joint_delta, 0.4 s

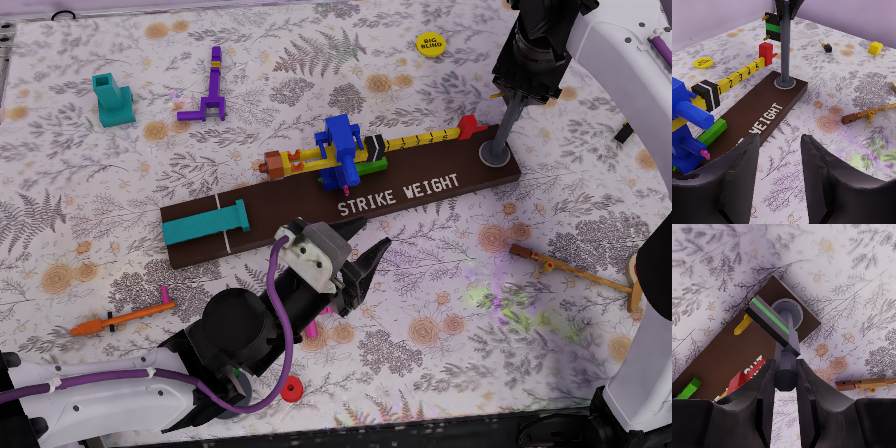R joints 13 109 105 -65 21 43, 417 -245 171, 41 -27 -87, -55 -84 0, 16. L joints -62 85 24 65 -14 1, 231 -34 178, 67 -74 8, -74 -67 0, 30. Camera -47 19 813, 42 -2 -91, -7 -100 -1

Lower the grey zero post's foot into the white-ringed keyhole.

R500502500497497502515 L500500500500500500501
